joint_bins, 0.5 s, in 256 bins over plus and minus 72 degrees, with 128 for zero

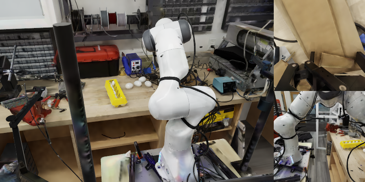R joints 3 44 -25 -98 10 143 7, 643 -261 37, 1 -21 -98, 49 85 -18, 81. Camera -585 289 772, 84 -17 -51, -20 -98 0

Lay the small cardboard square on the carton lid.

128 128 127 128 129 128 128 233
